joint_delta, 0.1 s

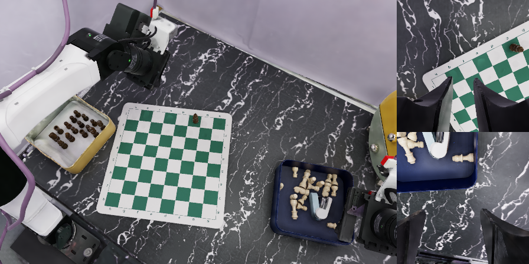R joints 7 100 88 -61 -4 -9, 355 -253 157, 31 10 -95, 31 -95 0, 69. L joints 2 102 87 -41 2 3, 429 318 156, 57 -1 -82, -2 -100 0, 26. Camera 143 -8 768, 33 22 -92, 54 -84 -1

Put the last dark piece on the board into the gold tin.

R500500500500500500501 L378573543541422394499
